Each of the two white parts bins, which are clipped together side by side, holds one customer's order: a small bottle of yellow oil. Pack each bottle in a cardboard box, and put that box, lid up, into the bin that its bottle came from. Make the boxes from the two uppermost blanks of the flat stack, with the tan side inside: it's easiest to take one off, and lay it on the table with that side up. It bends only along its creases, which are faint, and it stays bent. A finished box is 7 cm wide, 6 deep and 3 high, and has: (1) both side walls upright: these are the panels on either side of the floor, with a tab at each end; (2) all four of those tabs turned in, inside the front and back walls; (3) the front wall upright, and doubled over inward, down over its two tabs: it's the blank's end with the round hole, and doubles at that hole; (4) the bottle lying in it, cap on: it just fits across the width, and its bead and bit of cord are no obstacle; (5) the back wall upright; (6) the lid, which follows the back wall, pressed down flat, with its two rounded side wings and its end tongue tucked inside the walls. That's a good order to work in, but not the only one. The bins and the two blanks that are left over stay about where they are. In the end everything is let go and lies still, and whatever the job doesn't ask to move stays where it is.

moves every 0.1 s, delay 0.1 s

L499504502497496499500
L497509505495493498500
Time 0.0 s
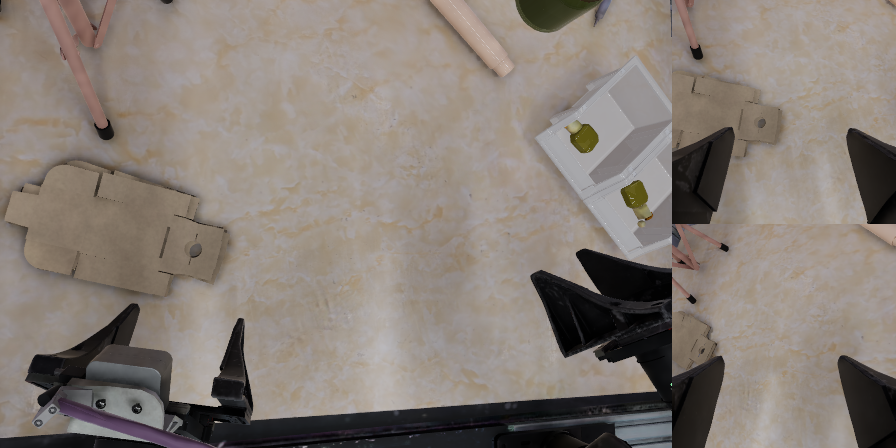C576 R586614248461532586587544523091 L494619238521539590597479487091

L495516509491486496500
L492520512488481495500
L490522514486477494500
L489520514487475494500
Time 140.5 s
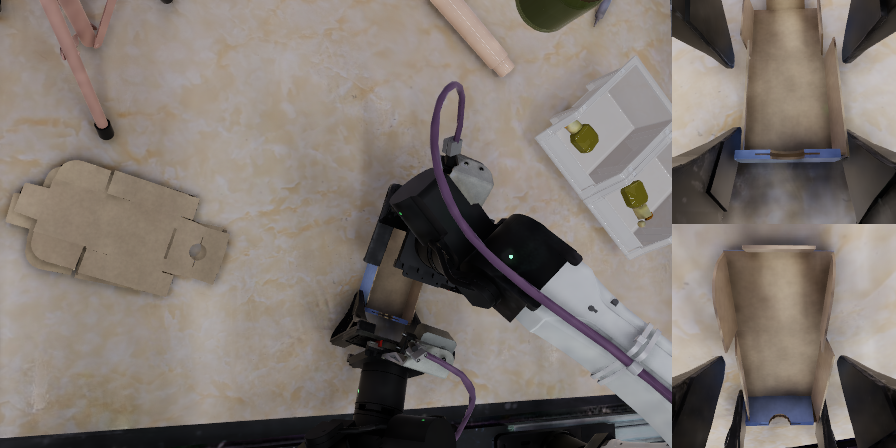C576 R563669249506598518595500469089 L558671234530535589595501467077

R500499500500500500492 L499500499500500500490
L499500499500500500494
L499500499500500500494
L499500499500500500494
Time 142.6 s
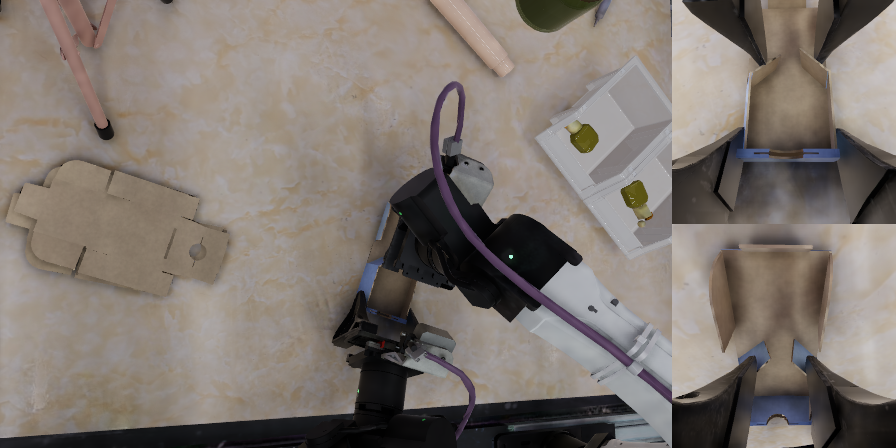C576 R563669249506598518595500469040 L558671234529535589595501468071

hold
R499500499500501500492
R499501498500501500492
R498502496500501500492
R497504494
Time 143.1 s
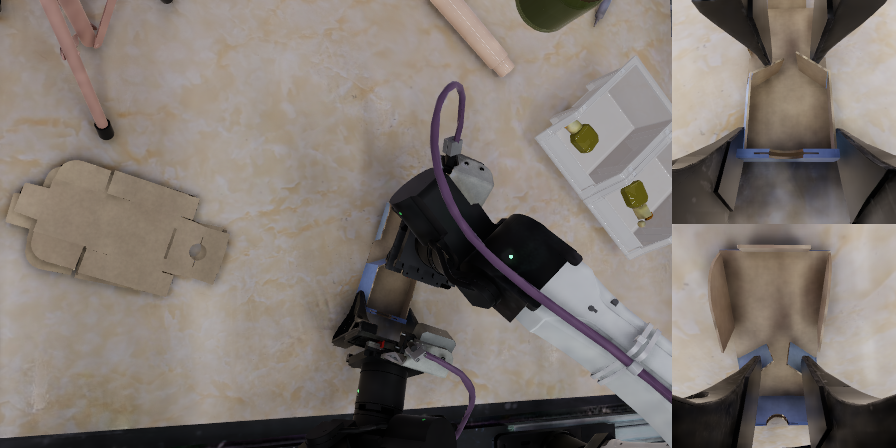C576 R563669249506598518595500469033 L558671234529535589595501468071

R498505494
R498505494
R498504495
R498502496
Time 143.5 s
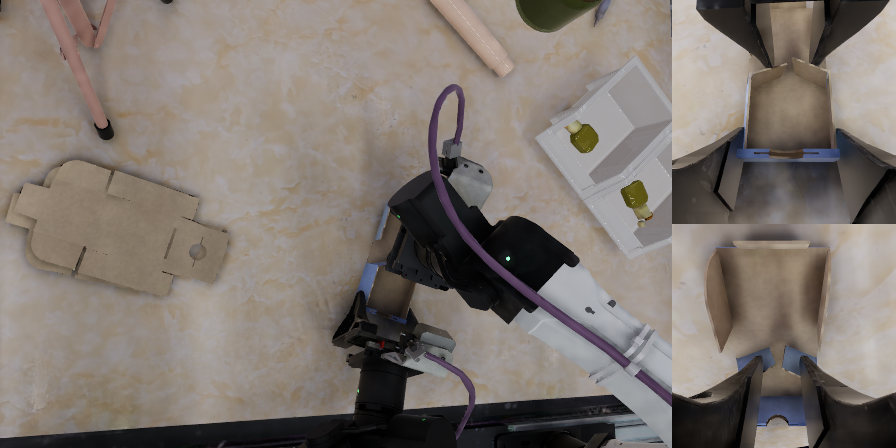C576 R563670248507598518595499468031 L558671234529535589595501468071

R498502496
R498502497
R499501498
hold
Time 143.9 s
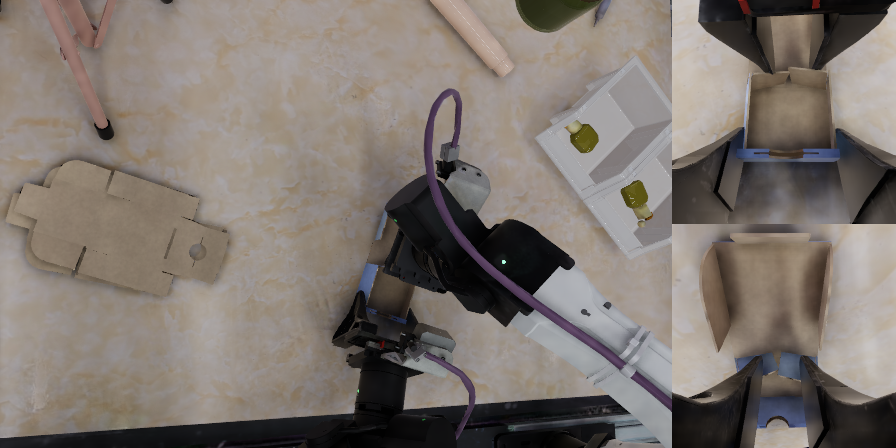C576 R563671247507598518595499468031 L558671234529535589595501468071

hold
R500498500
R500498500
R500498500
R500498500
R500498500
R500498500
R500498500
R500498500
R500498500
R500498500
R500498500
R500498500
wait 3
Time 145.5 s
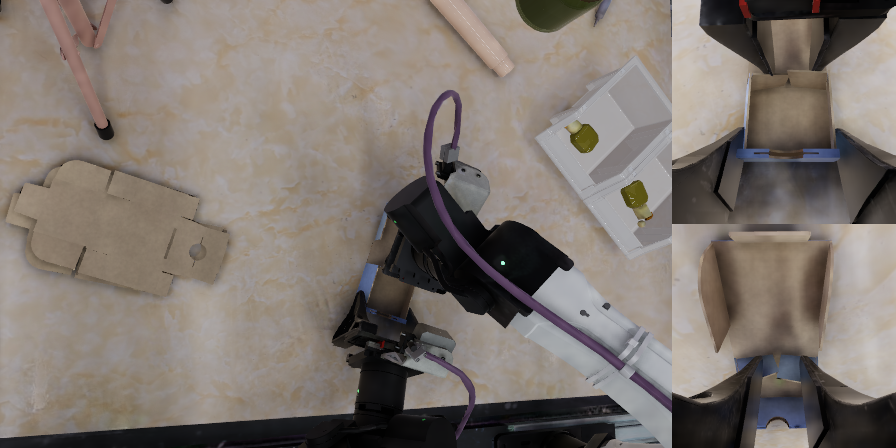C576 R563671247507598518595499468031 L558671234529535589595501468071

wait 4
R499501503
R499502506
R498502506
R498502506
R497502507497499501500
R497503507494499502500
R498505509487499504491
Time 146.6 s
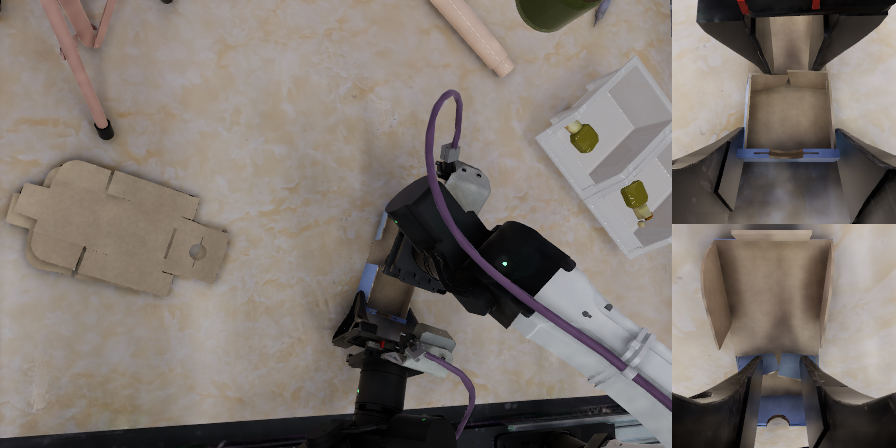C576 R562670248506598518595500468031 L558671234529535589595501468071

R502510510481500505491
R505514510481499504492
R507514507484499502500
R504510502489497501500
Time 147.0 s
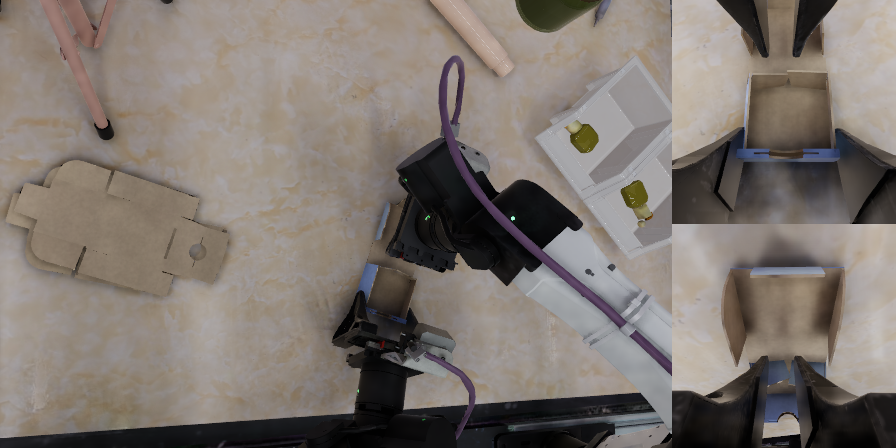C576 R563671252500600505594502466021 L558671234529535589595501468071

R502507503492497501500
R502507506495498500500
R504509509496499500500
R506511511496499499500
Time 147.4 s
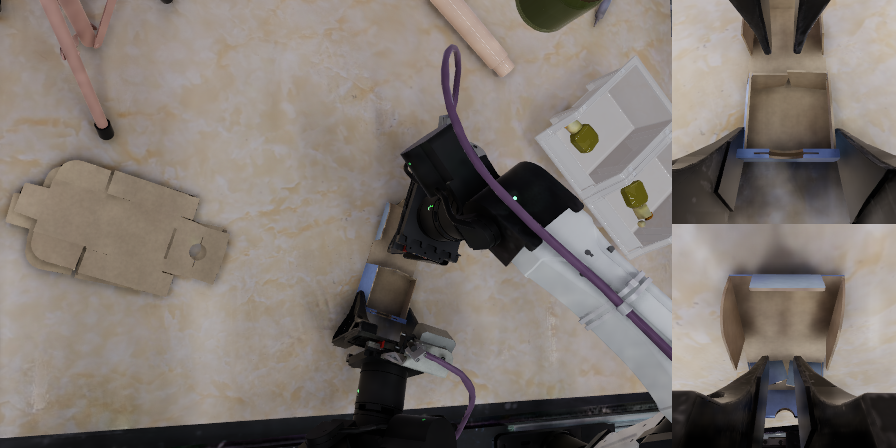C576 R563670253498600501595502468021 L558671234529535589595501468071

R505511509496499499500
R504510507497499499500
R503509504497499499500
R502508503497500499500
